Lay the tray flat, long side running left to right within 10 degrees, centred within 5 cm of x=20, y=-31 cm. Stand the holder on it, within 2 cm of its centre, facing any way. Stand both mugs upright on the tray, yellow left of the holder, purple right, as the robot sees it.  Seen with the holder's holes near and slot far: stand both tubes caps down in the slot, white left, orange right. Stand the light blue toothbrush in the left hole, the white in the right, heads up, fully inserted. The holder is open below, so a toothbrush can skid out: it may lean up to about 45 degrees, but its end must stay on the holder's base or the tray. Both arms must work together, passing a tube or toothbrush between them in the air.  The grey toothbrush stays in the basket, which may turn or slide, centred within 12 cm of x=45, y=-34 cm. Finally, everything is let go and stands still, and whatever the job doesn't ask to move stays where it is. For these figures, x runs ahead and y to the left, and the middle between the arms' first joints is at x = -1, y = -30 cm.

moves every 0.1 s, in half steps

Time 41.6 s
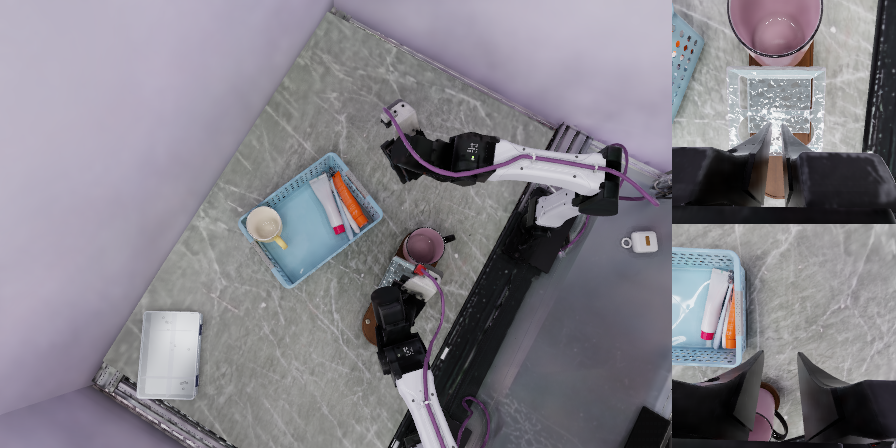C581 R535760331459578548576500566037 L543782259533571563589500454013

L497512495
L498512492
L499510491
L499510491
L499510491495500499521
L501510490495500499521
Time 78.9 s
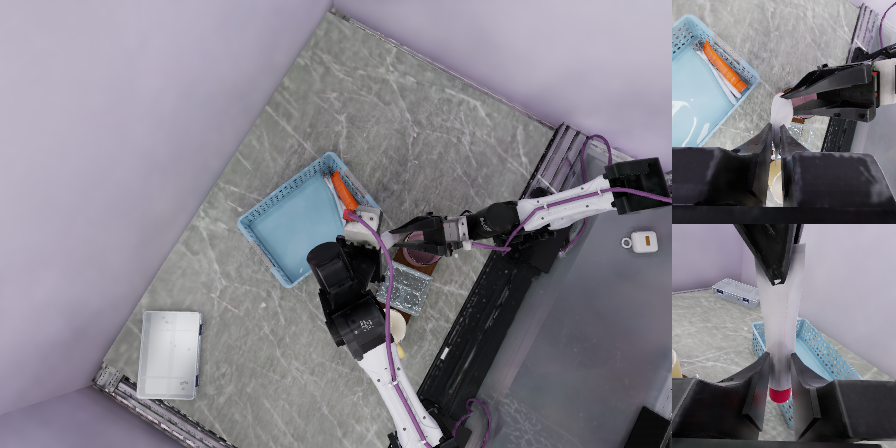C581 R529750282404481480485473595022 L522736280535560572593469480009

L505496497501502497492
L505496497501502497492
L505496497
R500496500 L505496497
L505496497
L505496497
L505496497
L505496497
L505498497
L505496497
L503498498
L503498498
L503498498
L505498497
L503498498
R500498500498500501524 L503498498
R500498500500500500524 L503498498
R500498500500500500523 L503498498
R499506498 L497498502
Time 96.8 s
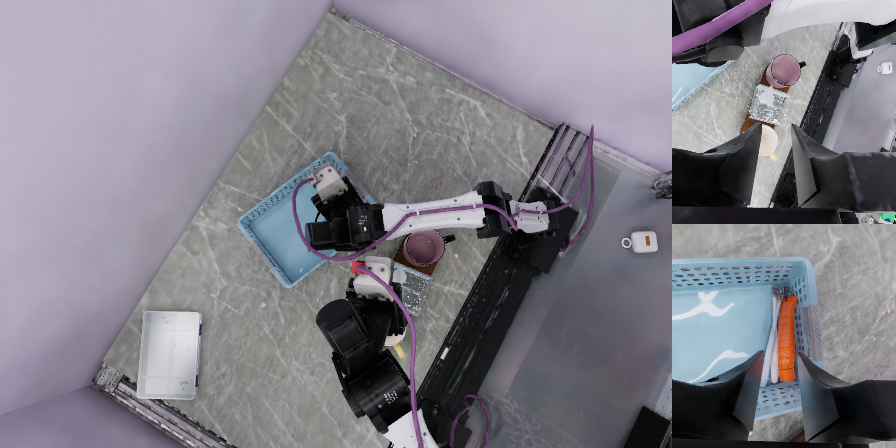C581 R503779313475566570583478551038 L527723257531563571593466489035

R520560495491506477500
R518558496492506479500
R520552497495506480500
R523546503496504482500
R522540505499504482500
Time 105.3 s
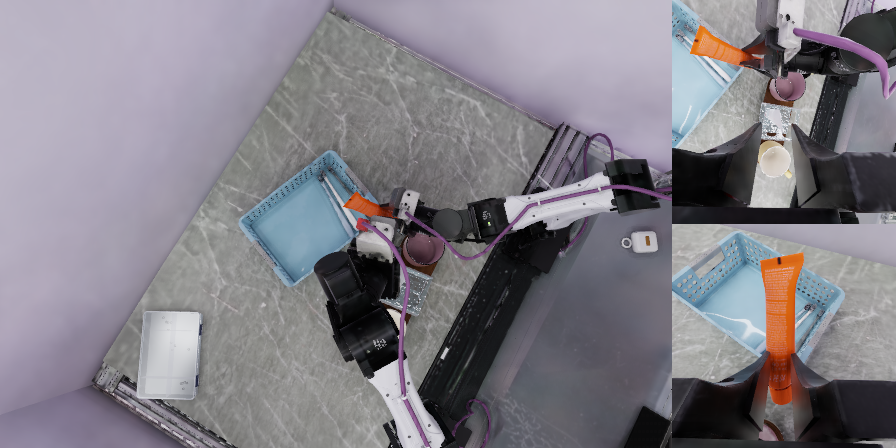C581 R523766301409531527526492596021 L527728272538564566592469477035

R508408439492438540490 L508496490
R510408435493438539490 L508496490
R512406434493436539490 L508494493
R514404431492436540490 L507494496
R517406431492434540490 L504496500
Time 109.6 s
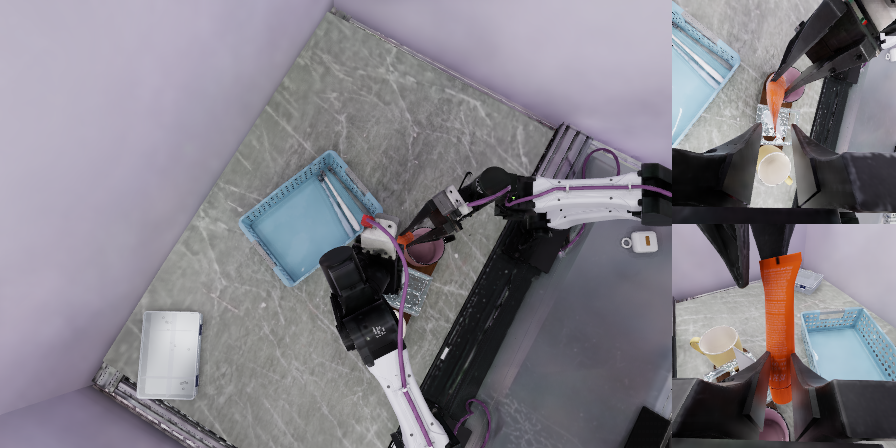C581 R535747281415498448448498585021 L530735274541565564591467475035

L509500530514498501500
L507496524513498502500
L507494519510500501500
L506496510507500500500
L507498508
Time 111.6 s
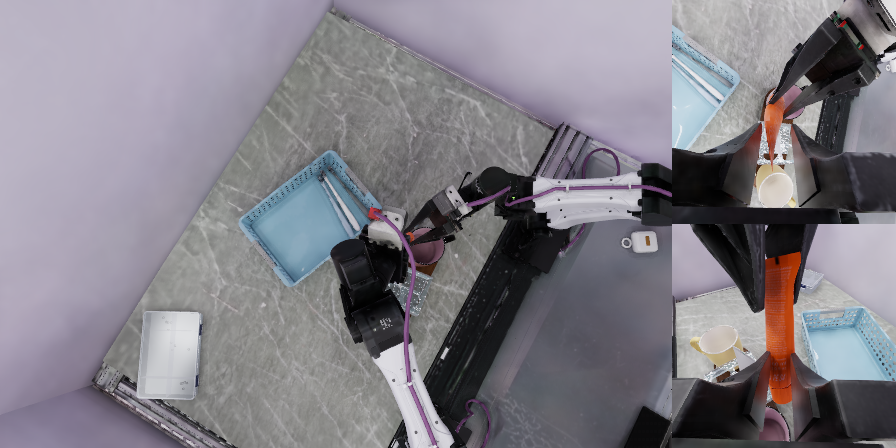C581 R535748281415498448448499585021 L533737280541559569591469473035

L496504500
L496504500
L496504500498498501466
L498504501498498501466
L498502501498500501478
L503500501499502498493
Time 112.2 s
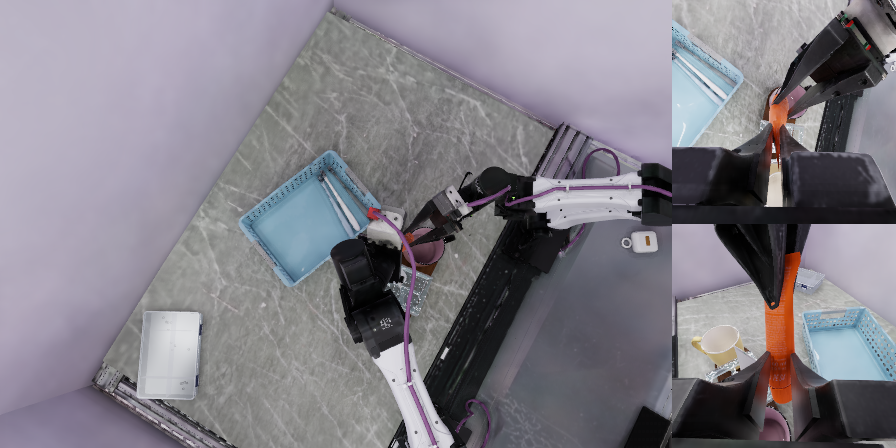C581 R535748280415498447447499585021 L532737280539560569592470474008

L504500500499502498493
L504500500499502498493
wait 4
R498500501501502502525
R498502501500502500525
R499502503500502500523
hold
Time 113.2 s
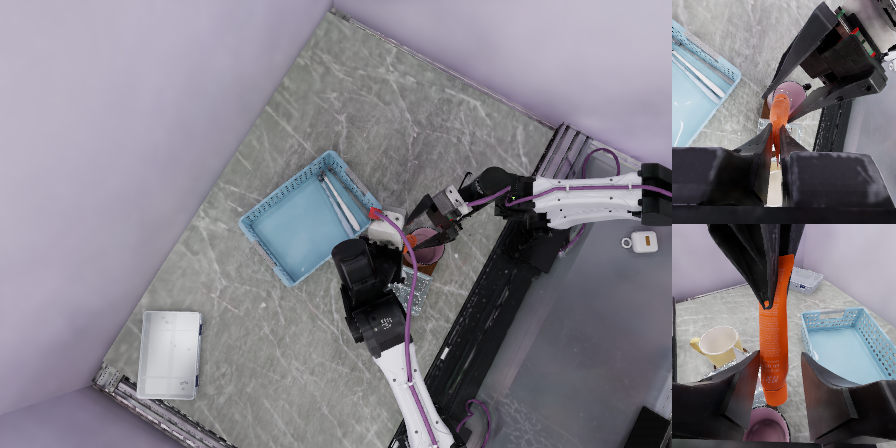C581 R535747281415498448448499585045 L532737280540561568592469474008

L498500504
L498500504
L498500504
L498500504
L498500504
L498500504
L498498504
L498498504
L498498504
L498498504
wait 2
R519502512
R537502522
R560508536502502499500
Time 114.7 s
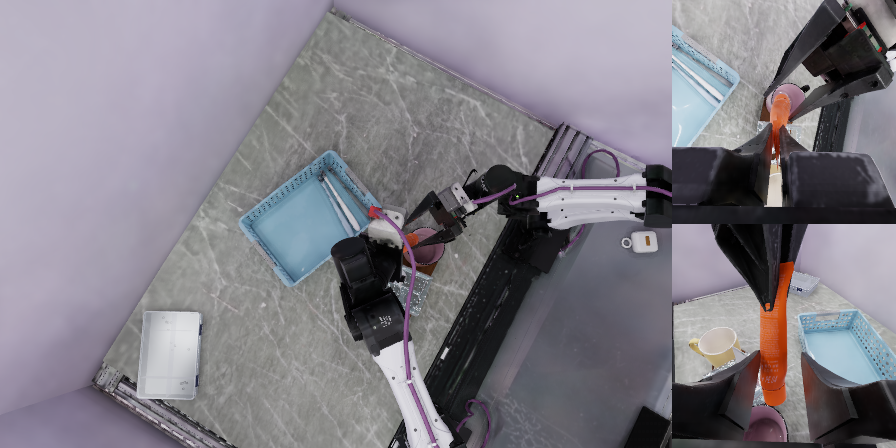C581 R536746282414496449449497586045 L533737280541560568591468473008

R574518544499502494500 L496500498
R564530532498498489500 L496500498
R543546525493506481500
R522558521490514476500
R510568532484528470500 L522506494491492512493
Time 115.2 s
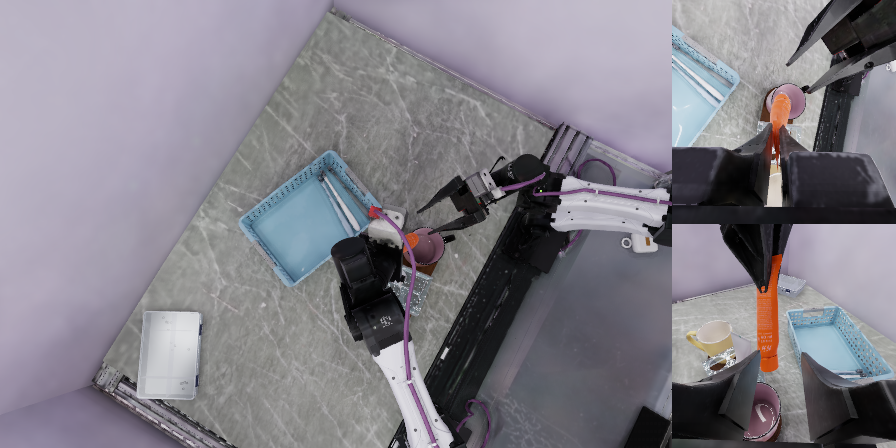C581 R546744290411493456456494590045 L533737280541560569591469473008

R502568546481542472500 L545514489483486522493
R495568557478550471500 L565518484478480532493
R492570561476556472500 L573518474473476537493
R492568561476556472500 L555514464474470539493
R492566561476558472500 L535512458474466539493
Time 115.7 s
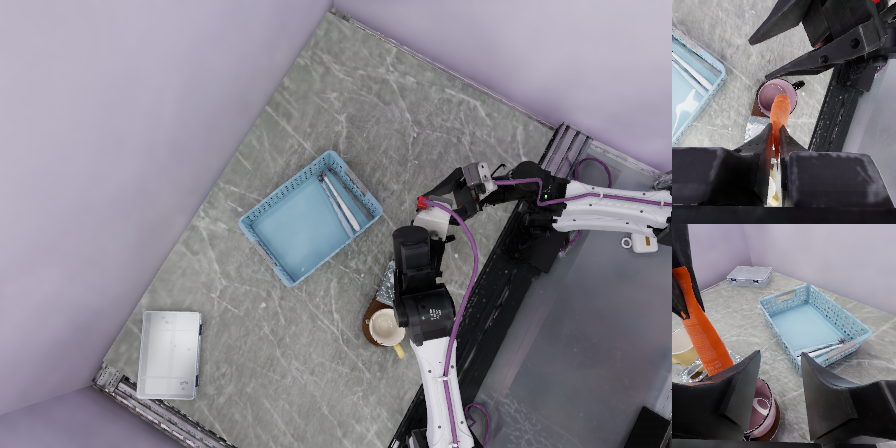C581 R545751300401498483483506598045 L548741281528573562596482479008

R492566564478558471500 L512518432471462541493
R492566564478558471500 L499518409469462545493
R494560548483544475500 L486508415478468537493
R493560546483544473500 L473514421483474529494
R491556547483546473500 L465524430487478524494
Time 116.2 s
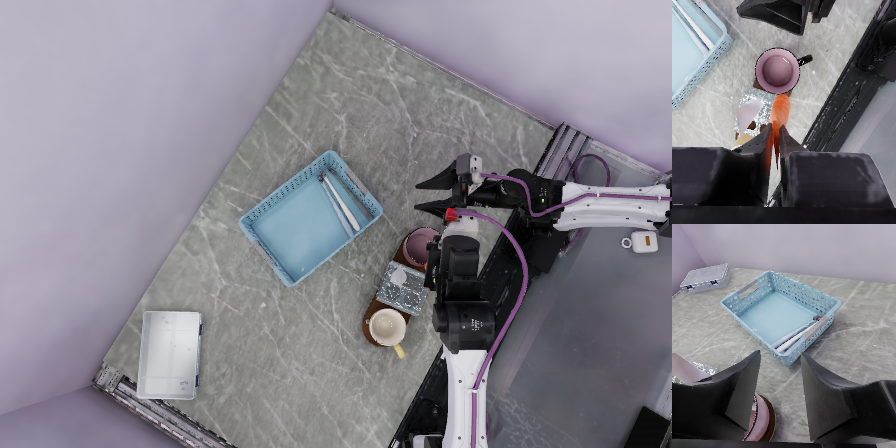C581 R544758309401508511512515598045 L553744271507584554600497492008

R487554548480550470500 L467538450490482518494
R485546552480554470500 L475542466494488513494
R482532551482554474500 L480530486502490511494
R481528549482554474500 L484520496505492509494
R480532545482552471500 L485504498508492509494
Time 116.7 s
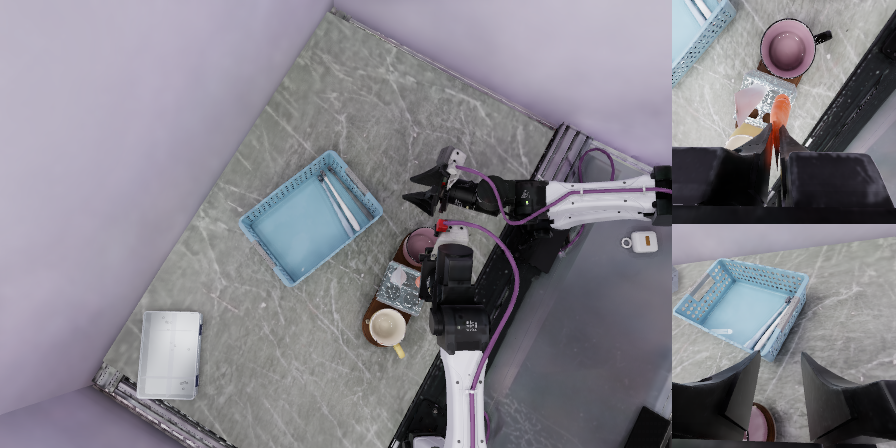C581 R540765316410525536542519589045 L551753266502588548600500496008

R481534542481550469500 L485494495507494508494
R482538539480550468500 L486490492507494508494
R485540537479548466500 L488490491505494509494
R486544534480548463500 L487492489504494507494
R488546531479548461500 L486492488502494508494
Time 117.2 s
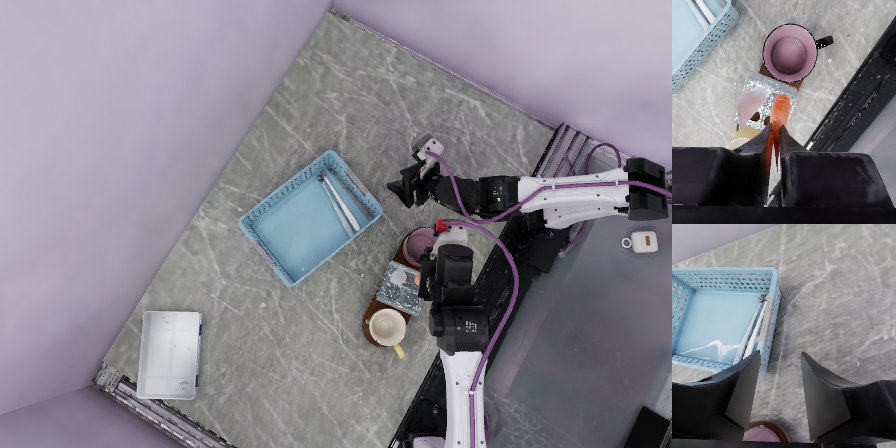C581 R534769323426541553564520574045 L550753267501587550600501497008

R491548531480548459500 L488492488501496506494
R494550532480548459500 L491494494501496506494
R507542524486538466500 L495500496
R513540522486536466500 L499506498
R520538525487534468500 L502506499
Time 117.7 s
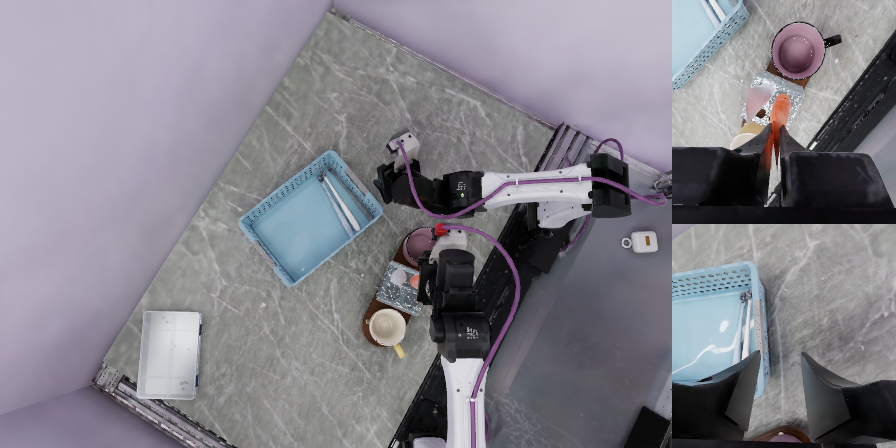C581 R527775326448560561582514555045 L549752265496586551600505499008

R512530528489534470500 L503504501
R517528525493526474500 L503502501
R524528520495524473500
R523524519496522474500
R515522521494524475500
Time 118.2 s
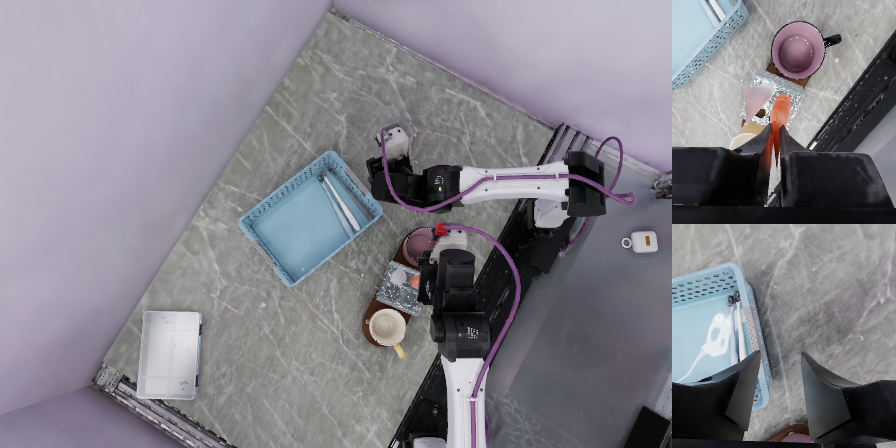C581 R525778328461568562589510545045 L549752265496586551600505499008

R516524523494524475500
R519524524495524473500
R523520519497520476500
R524516513499514479500
R531514509501510483500
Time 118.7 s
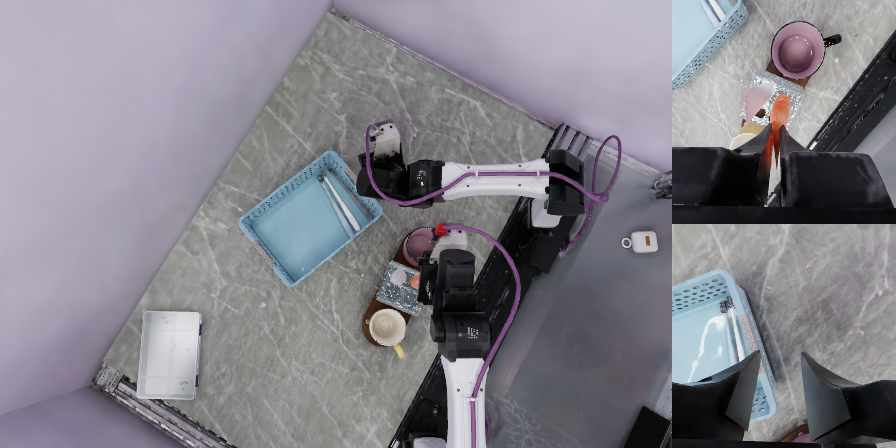C581 R524780330471572563593506537045 L549752265496586551600505499008

R530510510502508485500
R523508512503508486500
R523508512503506486500
R521508511503506489500
R517508508501504490500
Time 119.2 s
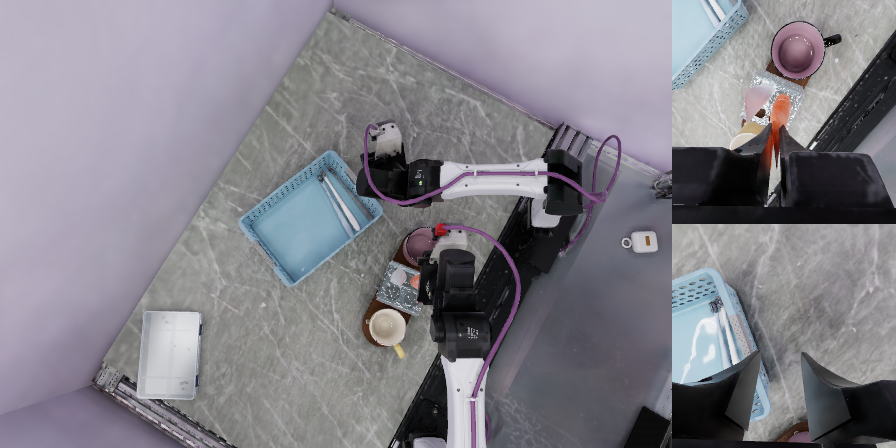C581 R526781331475573564594502535045 L549752265496586551600505499008

R513504506501502495500
R507502503
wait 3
L501504502
L503508501501500502494
L503512501
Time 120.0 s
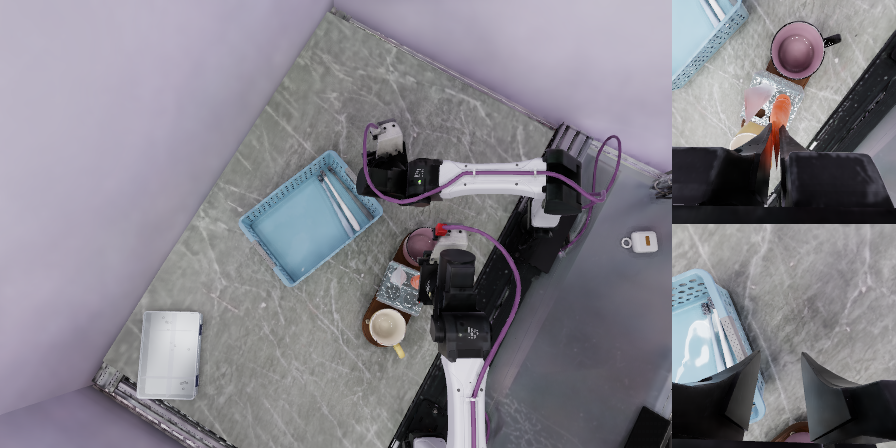C581 R527781331477573564594500534045 L549752265496586551600505499008

L501516502
L500518500
L498514501
L497512502
L498510501
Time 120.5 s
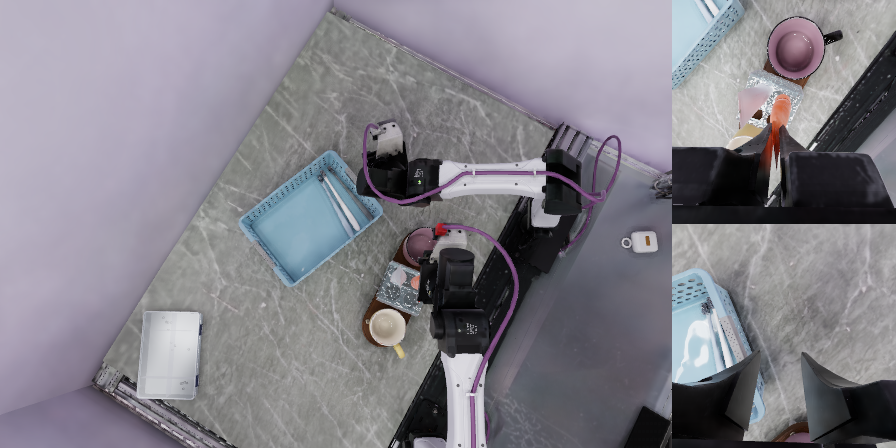C581 R527782331477573564594500534045 L550756265497587550600505498008

L497504499
R497496499
R497496499 L497494499505498501494
R499496498 L497492499505498501494
L496494498
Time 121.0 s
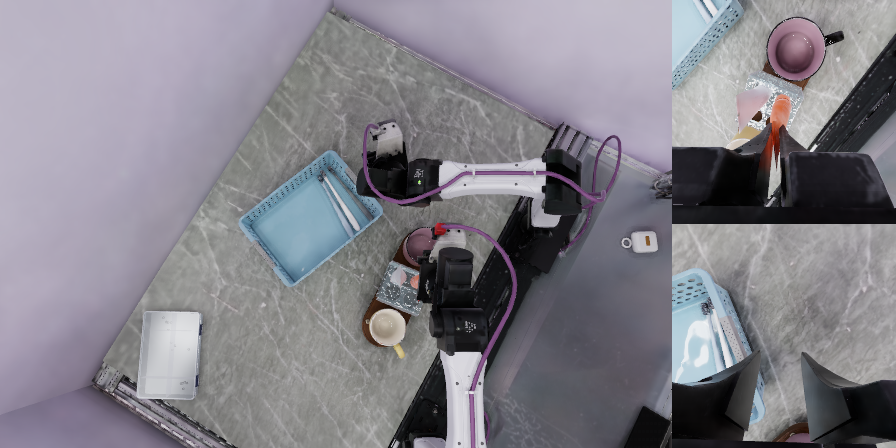C581 R527782331477573564594500534045 L550757266496587550600505498008

L498492497
L498492497
L497492499
hold
hold
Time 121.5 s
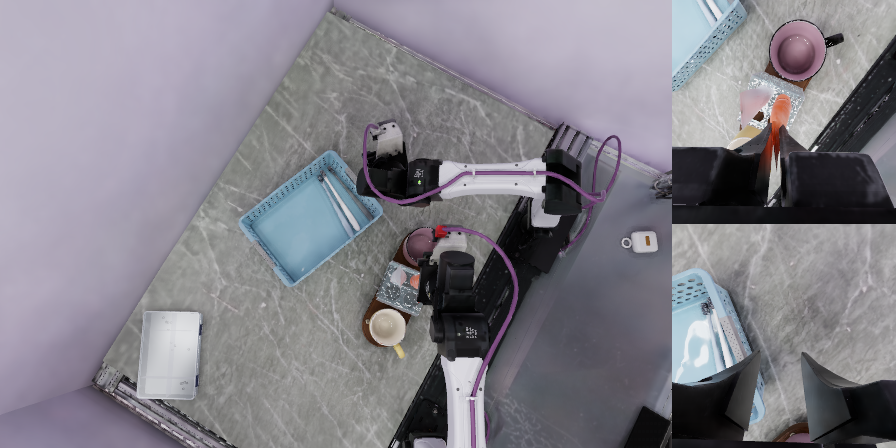C581 R527781331477573564594500534045 L549755265496585552600506499008

L500504500
L500504500
L500504500
L500504500
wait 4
L500512500
L498520501
L499528503
L499528503
L500526507
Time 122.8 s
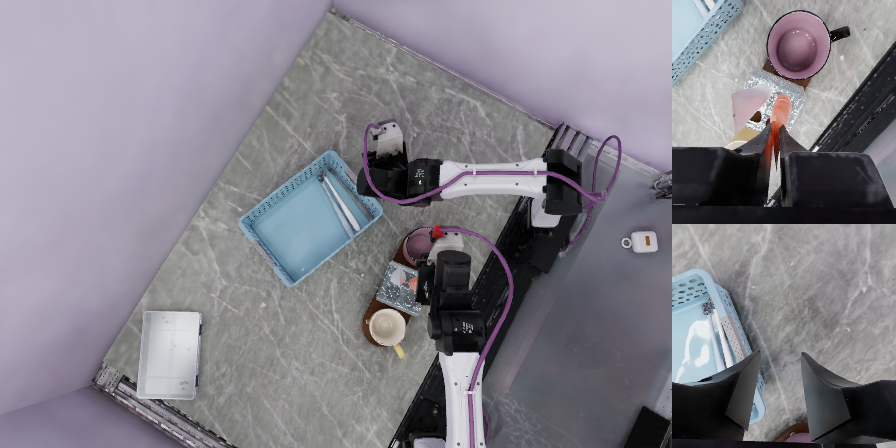C581 R527781331477573564594500534045 L549760265496587550600506499008

L500526507
L500524507507500500494
L501524506507500500494
L501520506507500500494
L500514507508500502494
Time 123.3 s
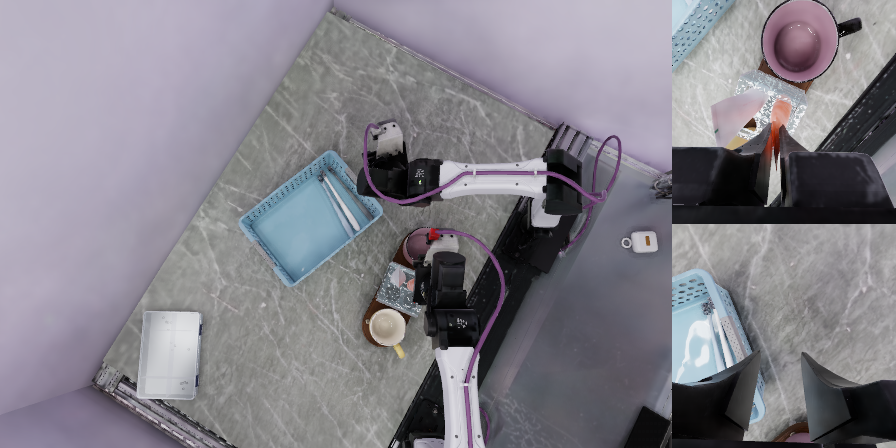C581 R527781331477573564594500534045 L549769265496587548600505499008

L500508507507500500494
L500504507507500500494
L501498506507500500494
L500498504507500500494
L499498503507500500494
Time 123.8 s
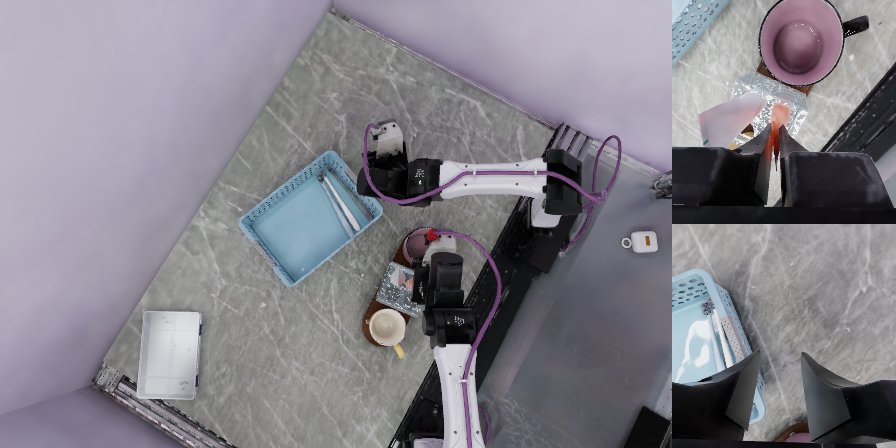C581 R527781331477573564594500534045 L549773265495587549600506500008

L501498502507500500494
L499500503507500500494
hold
L500500504
L500500504
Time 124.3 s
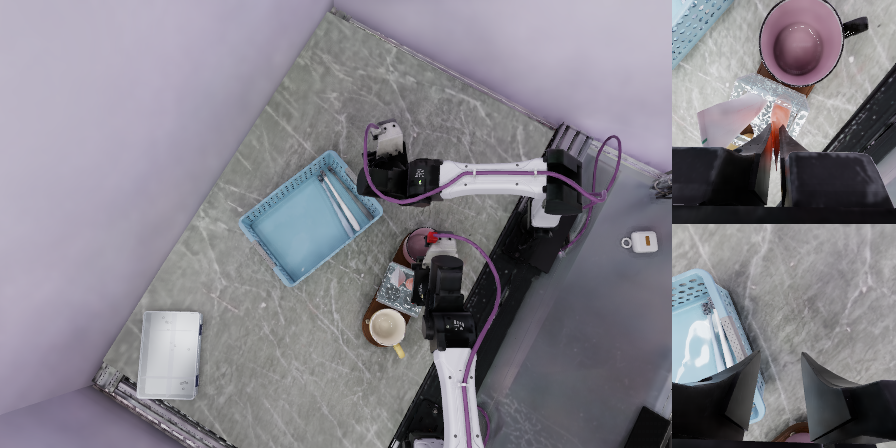C581 R527781331477573564594500534045 L549773265495586551600506500008

hold
hold
hold
hold
hold
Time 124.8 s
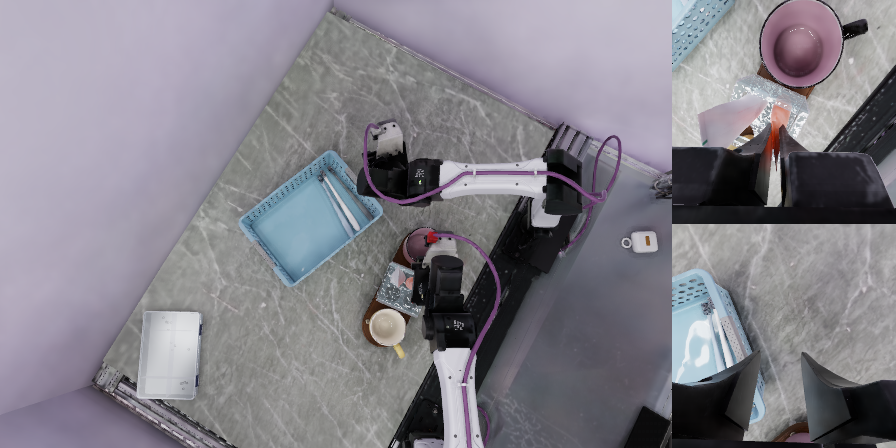C581 R527781331477573564594500534045 L549773265495585552600506500008

hold
L500500500500502500514
L500500500500502500512
L502500499498502501510
hold
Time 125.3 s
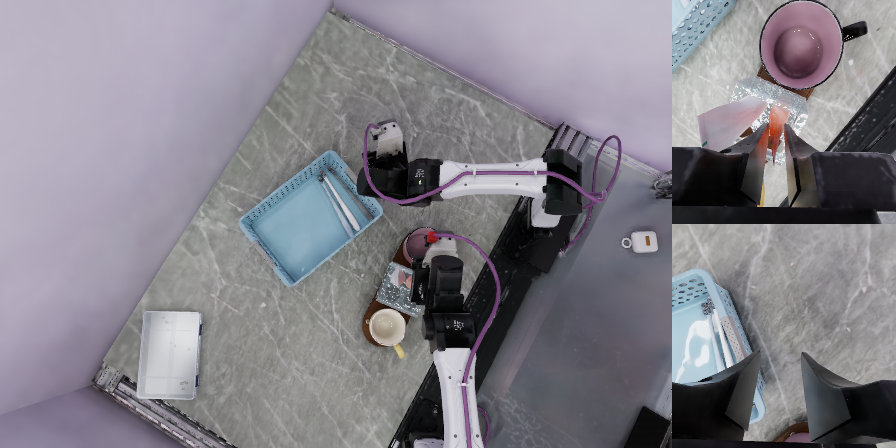C581 R527781331477573564594500534045 L549773266495585552600506500019

hold
hold
L499482487
L500466477
R480490479496502498477 L502442464
R461480458493502497477 L502418457503500501500
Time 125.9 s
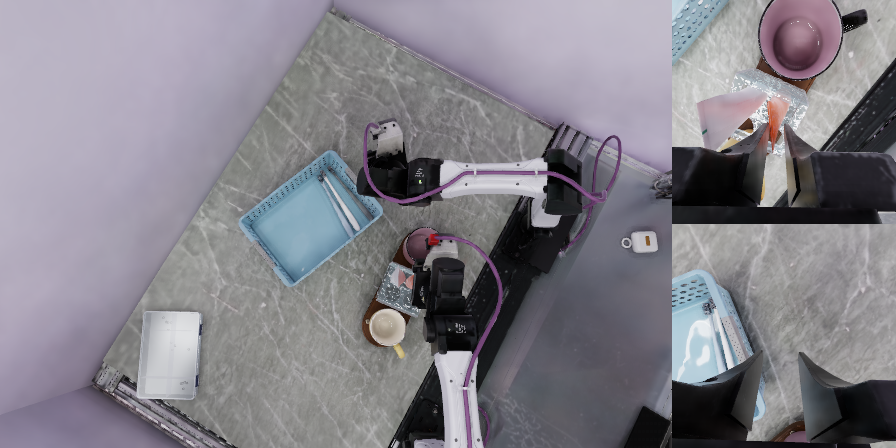C581 R527780331477573564594500534039 L549772263495586550600506499019

R456480454493502497483 L501418460
R455516438489502490500 L492430463510500497508
R466550432489502481500 L480450468515500493508
R462560434487504482500 L474462473516500492506
R456562428488504484500 L463466478526502489500
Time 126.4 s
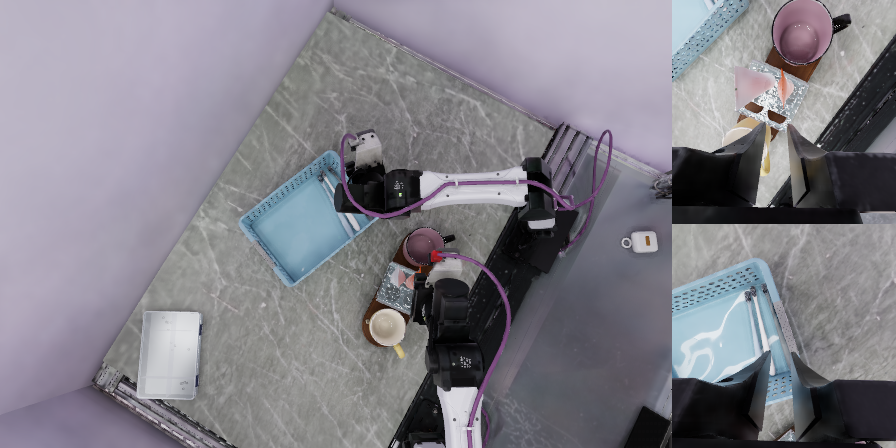C581 R514775320475575561594503535022 L547758257496581558600504501026

R456556428487506487500 L459464487534504486500
R465548442488506488500 L466472497532506487500
R472568447487506487500 L465462505538508486500
R479588454483506484500 L467458511545512485500
R485584464485506483500 L473468509538512486500
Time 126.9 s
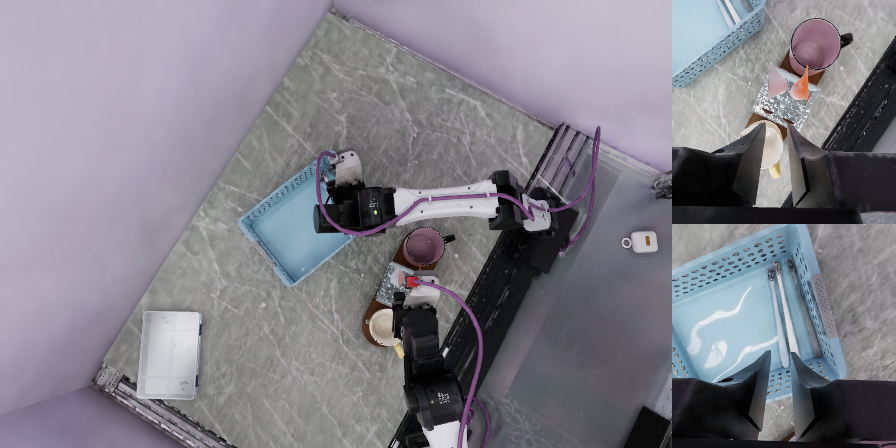C581 R505779311476579557594504535022 L539753253500571571600497504026

R493572474489504486500 L469458507544512487500
R503550482493504488500 L471450510548514487500
R508534486496504493500 L462446507556516485500
R504530488497504495500 L453440503558514484500
R505532490499502494500 L458434504561518484500
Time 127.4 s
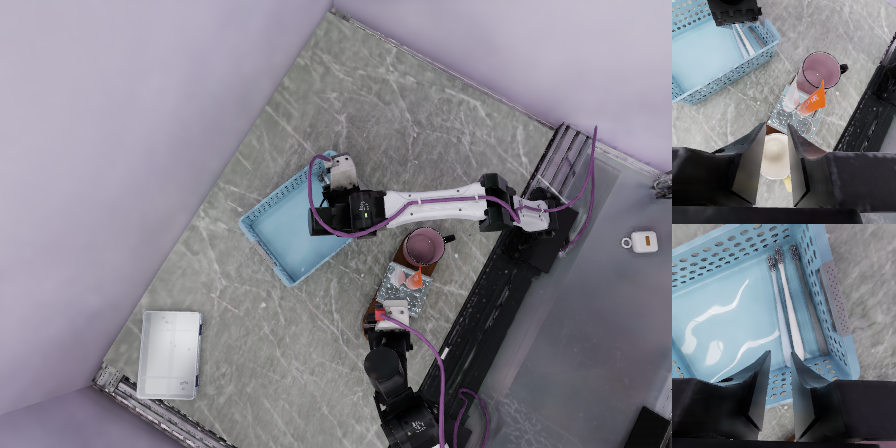C581 R504784309479582554594502533022 L527747250504548588599486504026

R505532490498502492500 L464430506563520485500
R506532491498502492500 L484444508548520490500
R506530494499502494500 L487446506546518491500
R504520500 L489444505543518490500
R504508500 L483452499540514489500
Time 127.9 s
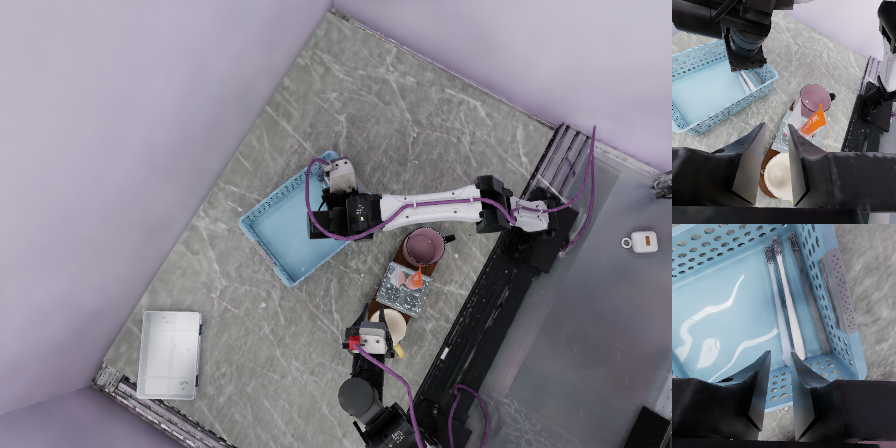C581 R504787308481583553595501532022 L521741250509525596598480496026

R503504501 L485460498531512493500
R503502501 L493462500527512495500
L496468500525512494500
L489478497522510494500
L486482497519508493500
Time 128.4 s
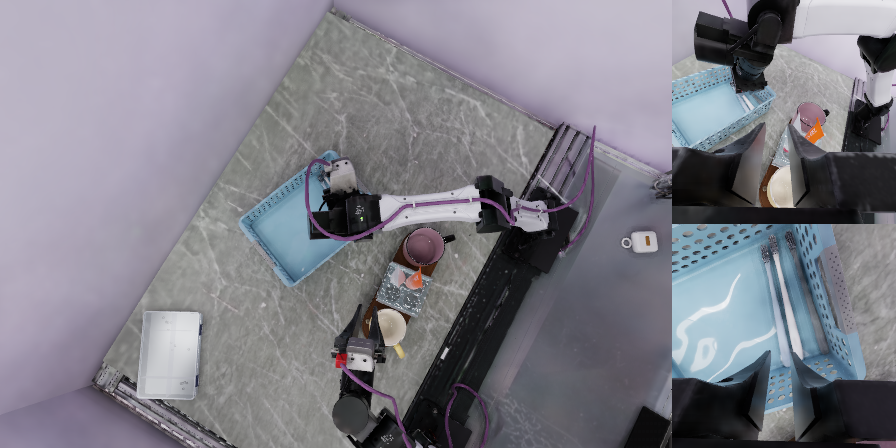C581 R505788308482583553595499532022 L517735249512507599597477490026

R498496501 L486484497517508494500
R497496502 L486488497516506492500
R497496502 L486490497514506492500
R496494500 L490494499510506494500
R496494500 L493496500507506496500
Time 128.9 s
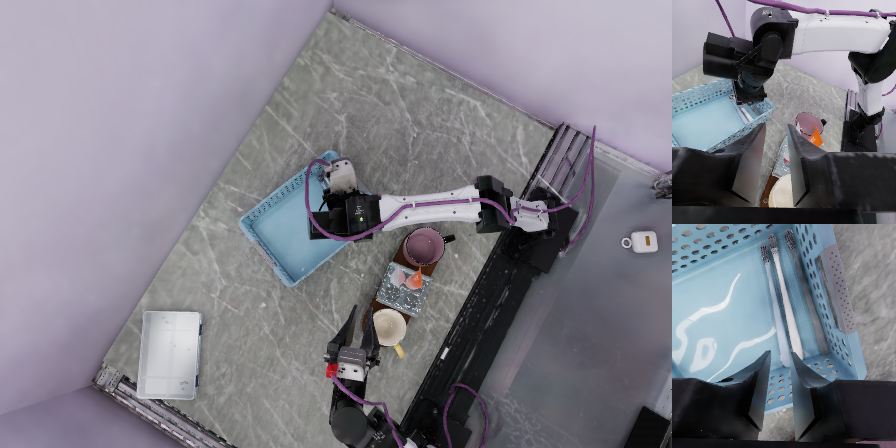C581 R505789308483583553595499532022 L515732249514498599596476486026

R498494501 L497502499
R498496501 L496508498
R498494501 L495512499
R498494501 L493514500
R500496500 L493514500
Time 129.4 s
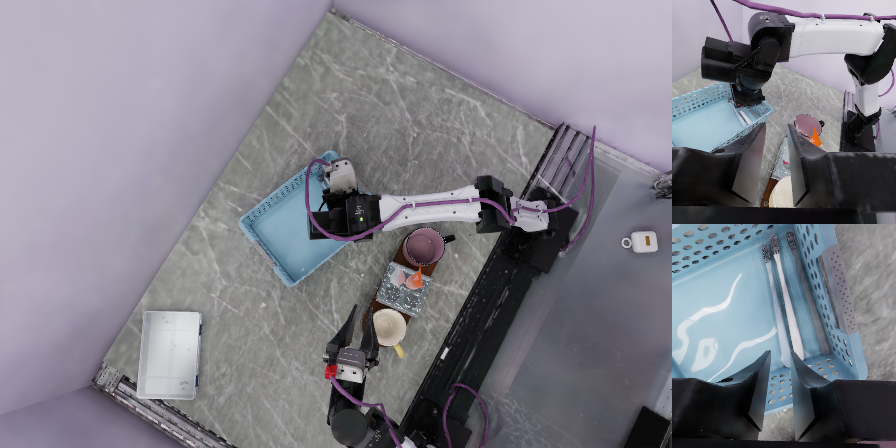C581 R505789308482583553595500532022 L515731249515496599596476484026

R500496500 L497510499
R501496502
R501496502
R500496500
R500496500
R501496502
R499502498499490498500
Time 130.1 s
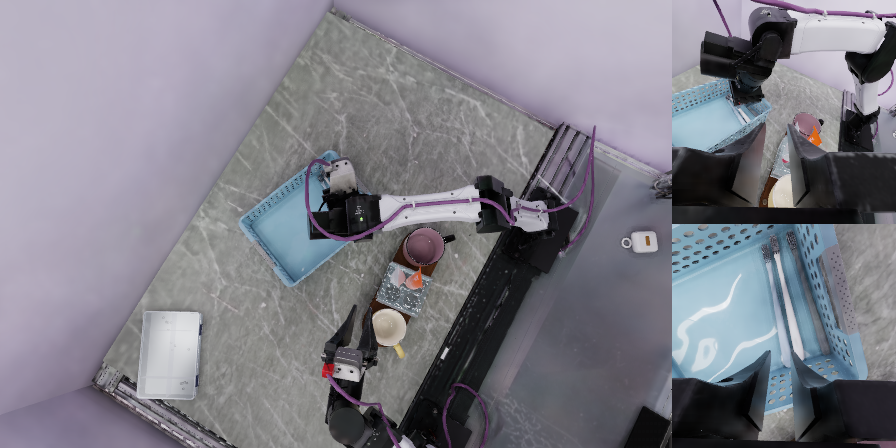C581 R505789308482583553595500532022 L515732249516497599595474484026

R498510497497480499500
R497516495496470498500
R494512494494466501500
R484514496487472501500
R479522501482482501500
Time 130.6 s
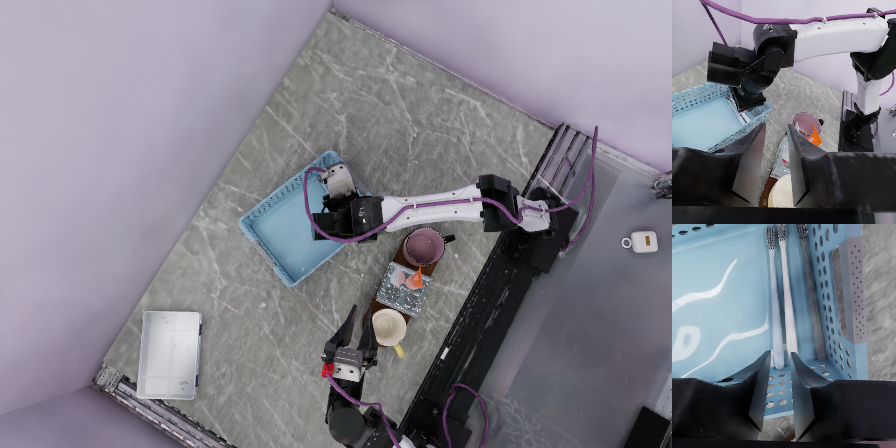C581 R506794306478585548589497546022 L515732249516497599595474484026

R479526504481490500500
R486534508485496498500
R492540507485496495500
R495546503489496493500
R498546501491498494500
